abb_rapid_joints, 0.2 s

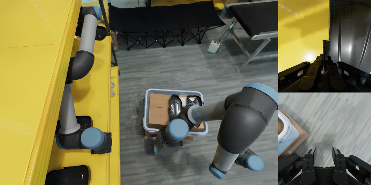R joints -320 -71 140 -160 -75 -85, -167 -645 -28, 15 -21 -97, -82 -57 0, 34. L joints -185 -46 39 -83 -90 -74, 792 318 286, 0 -1 -100, 93 -36 0, 3. Camera -180 -26 1044, 48 -2 -88, -9 -100 -2
T_ROB_R: MoveAbsJ [-320.4,-71.1,140.5,-160.4,-75.0,-85.4], vmax, fine, tool0;
T_ROB_R: g_MoveTo 34.3;
T_ROB_L: MoveAbsJ [-185.1,-46.0,38.8,-82.7,-90.3,-73.9], vmax, fine, tool0;
T_ROB_L: g_MoveTo 2.9;

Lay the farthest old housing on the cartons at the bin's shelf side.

T_ROB_R: g_MoveTo 34.5;
T_ROB_L: MoveAbsJ [-185.9,-46.2,40.2,-84.0,-90.1,-73.7], vmax, fine, tool0;
T_ROB_L: g_MoveTo 0.0;
